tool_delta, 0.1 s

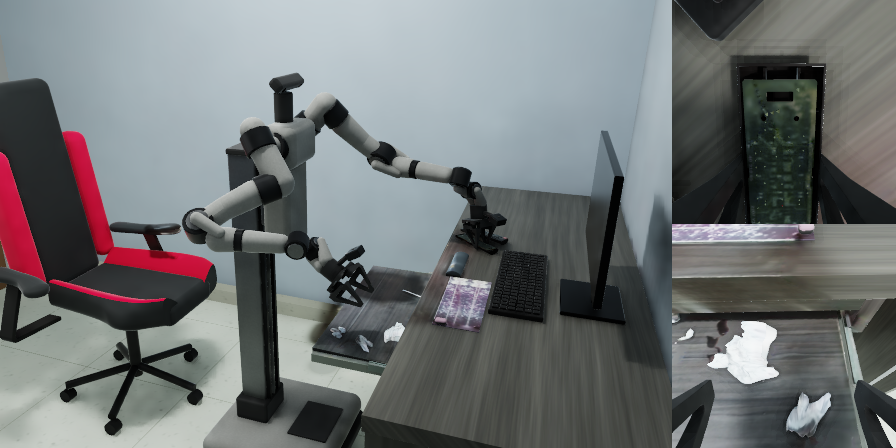R 78 739 1452, 78 54 -32, -37 -1 -93, 89. L 490 750 1857, 10 97 -20, -87 -1 -49, 43. Base. Camera 877, 0 34 94, 100 0 0

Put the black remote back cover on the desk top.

R500500500500500500500 L500500500500500500490 B500500500
